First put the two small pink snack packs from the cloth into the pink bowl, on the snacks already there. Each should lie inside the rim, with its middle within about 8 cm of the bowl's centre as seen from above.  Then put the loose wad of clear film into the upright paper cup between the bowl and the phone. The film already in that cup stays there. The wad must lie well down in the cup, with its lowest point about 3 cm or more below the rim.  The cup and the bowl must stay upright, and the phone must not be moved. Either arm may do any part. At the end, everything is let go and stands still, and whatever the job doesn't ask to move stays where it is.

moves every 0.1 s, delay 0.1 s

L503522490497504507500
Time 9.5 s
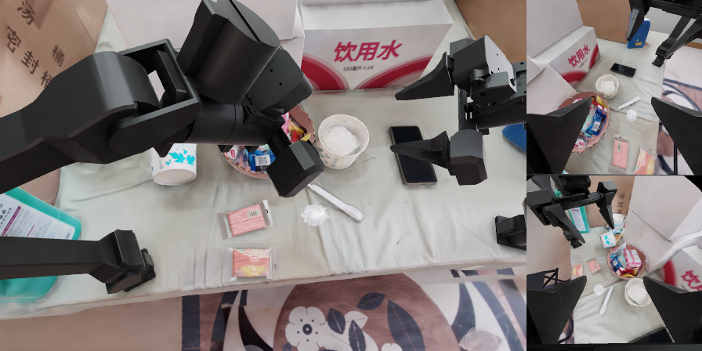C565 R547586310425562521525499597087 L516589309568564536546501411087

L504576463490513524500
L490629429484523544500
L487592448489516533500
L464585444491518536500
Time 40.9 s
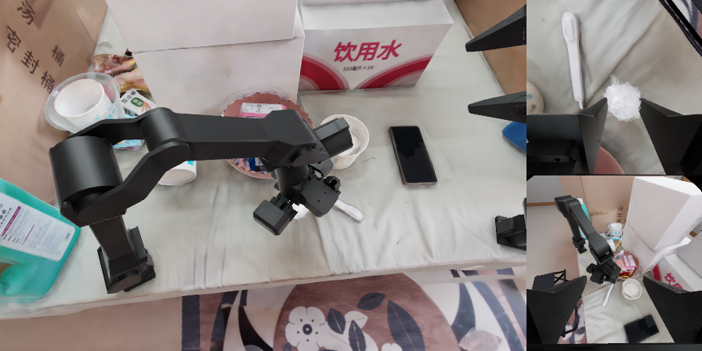C565 R557562307424562520525499597086 L519648300516598488439500421039

L507462508500485498500
L506463510500485499500
L504478506499492499500
L501492502
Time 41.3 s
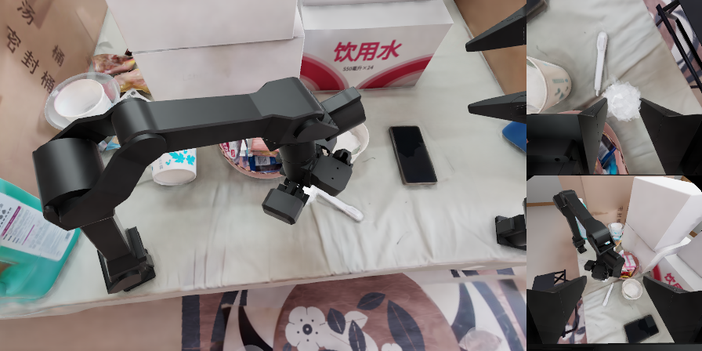C565 R557562307424562520525499597086 L522635304520598491456501410039

hold
hold
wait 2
L502499502500498500500
L507498507501494500500
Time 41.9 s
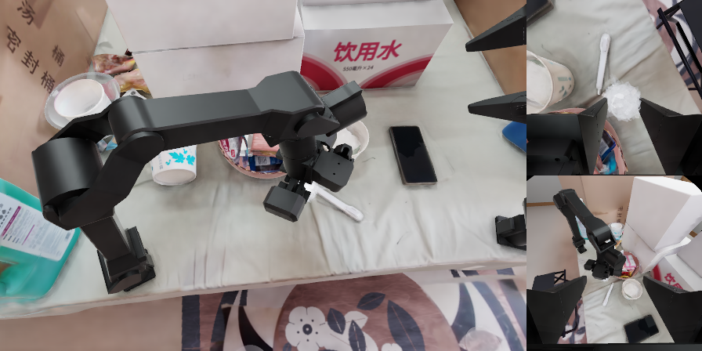C565 R557562307424562520525499597086 L522635304520598491455501411039

L513496514501488500500
L518495520500483500500
L522494526500478499500
L525493529500475499500
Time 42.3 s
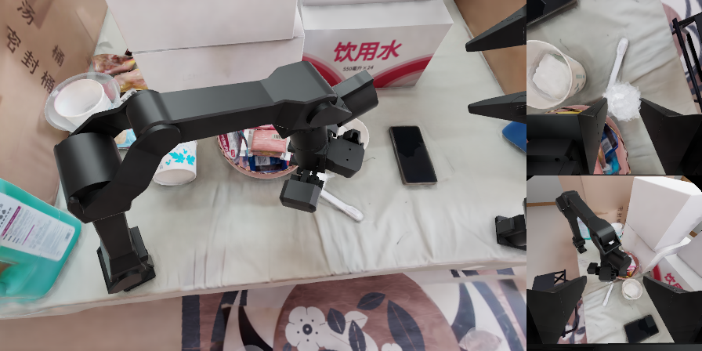C565 R557562307424562520525499597086 L529633311522597496475502403039

L526493532500472498500
L525494534500471497500
L524496535500471496500
L522497533499471496500
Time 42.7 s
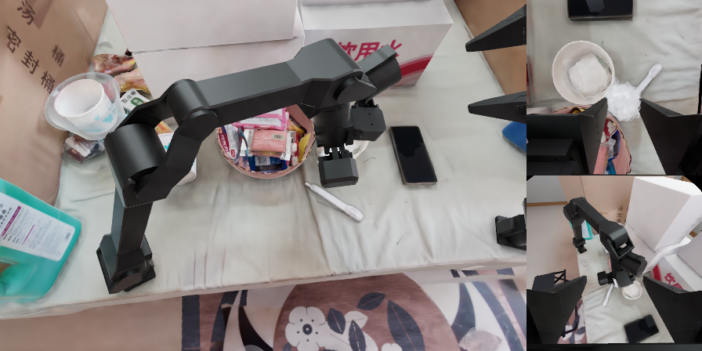C565 R557562307424562520525499597086 L539631324525597506515503401039

L519498531499473496500
L517499527499476496500
L513500522499480497500
L509499516499485497500
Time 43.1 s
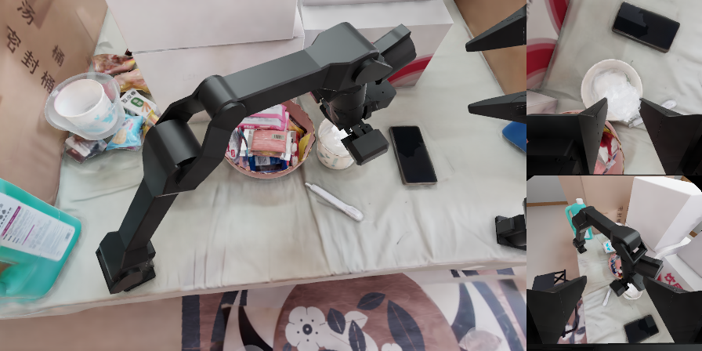C565 R557562307424562520525499597086 L546631336526596514547500412039

L505500510500491498500
L502500504500497499500
hold
hold
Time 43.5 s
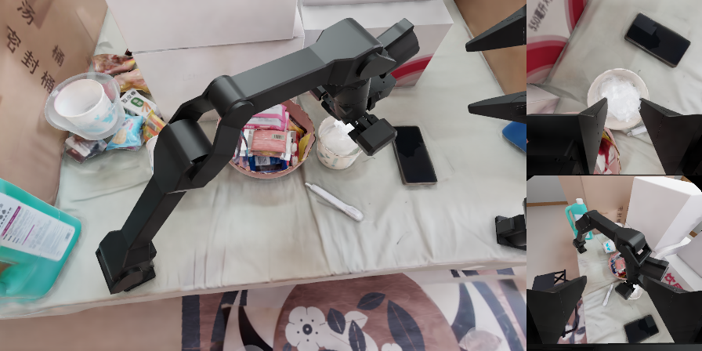C565 R557562307424562520525499597086 L547631338526595516554500416039

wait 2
L500506501500500500490
L500511502
L500514501
L500513501500500500492
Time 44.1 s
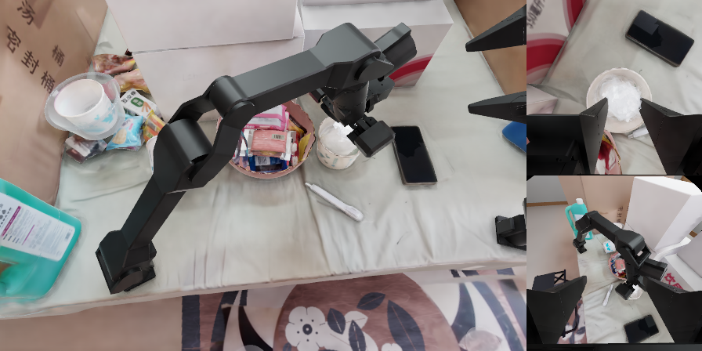C565 R557562307424562520525499597086 L547635339526595516554500416037

L500514500500500500492
L500513500500500500492
L500514500
L500514500
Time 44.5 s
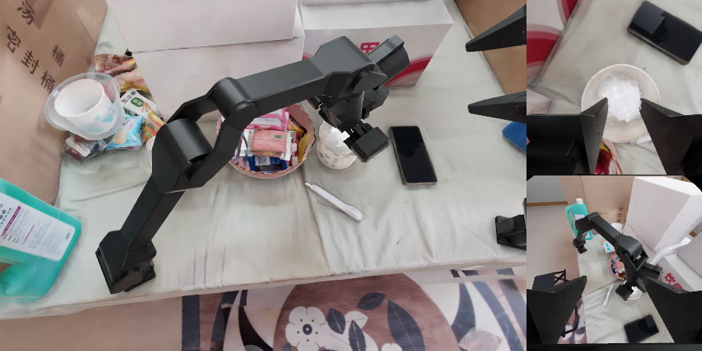C565 R557562307424562520525499597086 L547640339526595516554500416037

L500514500
L500513500
L500508500500500500514
L500503500500500500514
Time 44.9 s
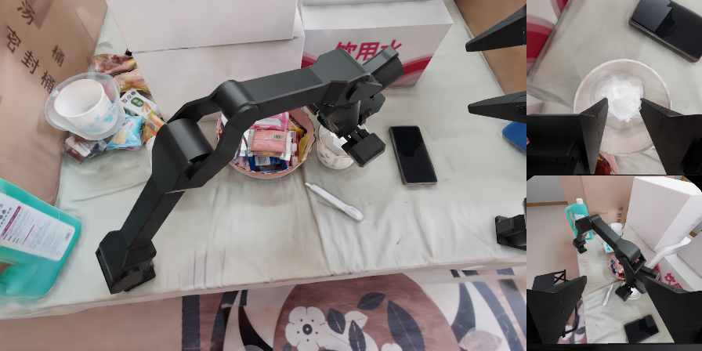C565 R557562307424562520525499597086 L547645339526595516554500416041

L500501500500500500510
hold
hold
hold
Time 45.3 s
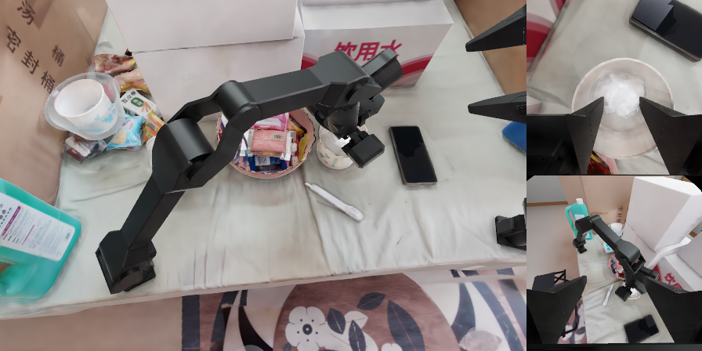C565 R557562307424562520525499597086 L547645339526595516554500416050

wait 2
L496482497
L492465494
L481456487500500500520
L471458481500500500520
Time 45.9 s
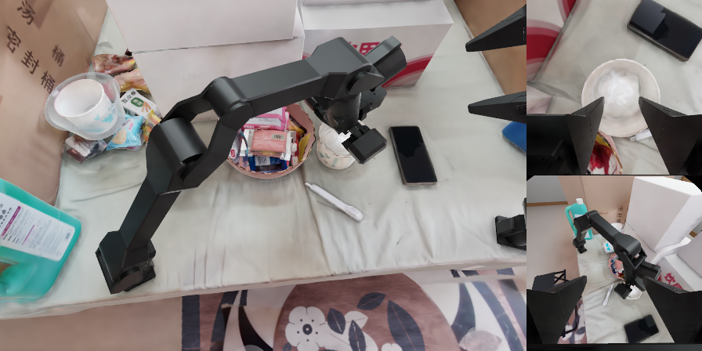C565 R557562307424562520525499597086 L543634337526595516554500416061

L467467480500500501525
L470472480500500500514
L483485488500500500508
L494495496
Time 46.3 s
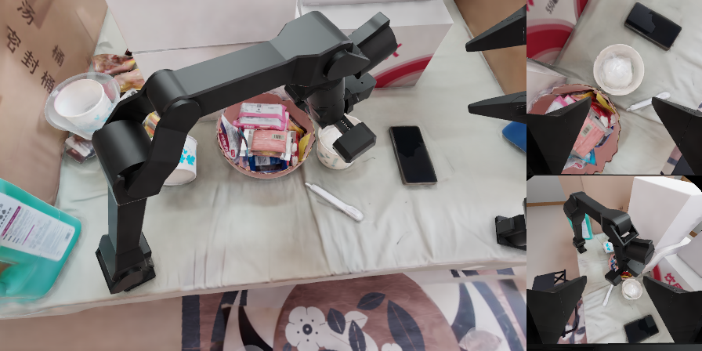C565 R557562307424562520525499597086 L533622330526595516554500416086

hold
hold
hold
hold
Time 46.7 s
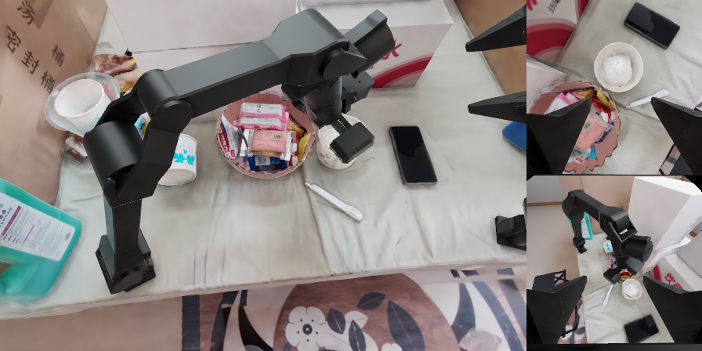C565 R557562307424562520525499597086 L532622330526595516554500416086

hold
hold
hold
hold
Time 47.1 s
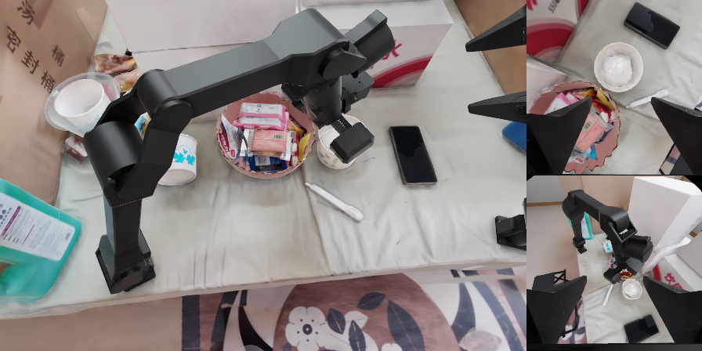C565 R557562307424562520525499597086 L532622330526595516554500416086

hold
hold
hold
hold
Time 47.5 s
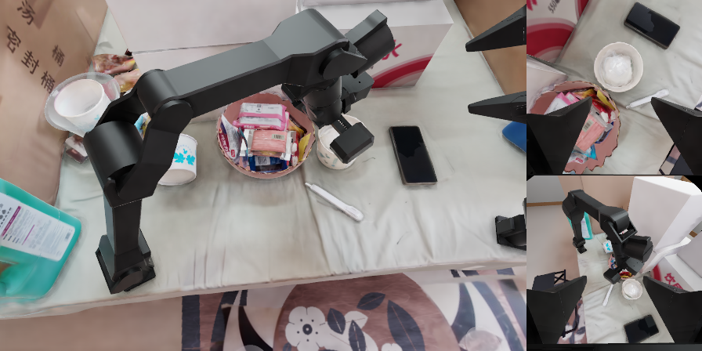C565 R557562307424562520525499597086 L532622330526595516554500416086

done
